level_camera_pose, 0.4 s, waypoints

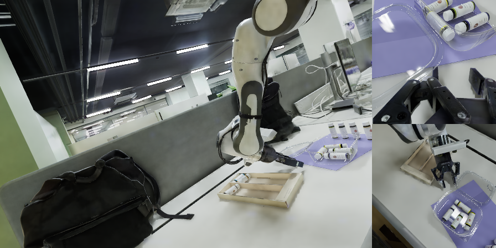R 350 363 754, 79 61 2, 1 1 -100, 46. Camera 391, -2 6 100, 93 38 0
R587591438579561502501501400046

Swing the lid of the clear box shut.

R588576441572568515519500402046
